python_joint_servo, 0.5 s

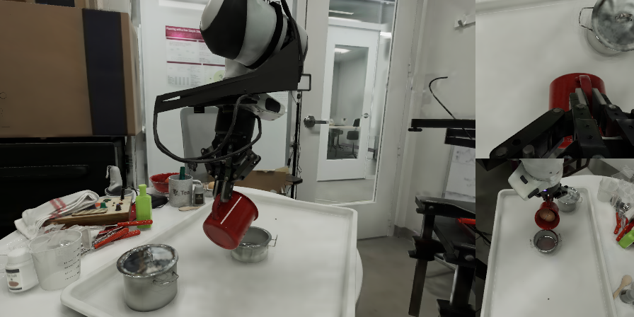R joints 18 30 -16 -122 47 145 63, 566 62 173, 4 33 -94, 99 -16 -1, 11. Camera 350 485 331, 39 -90 -18, -92 -40 1
arm.servo_j([0.309, 0.522, -0.278, -2.125, 0.828, 2.523, 1.105])
arm.gripper.move(0.011)

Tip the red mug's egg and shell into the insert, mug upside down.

arm.servo_j([-0.048, 0.567, -0.157, -2.102, 1.232, 2.251, 0.651])
arm.gripper.move(0.001)
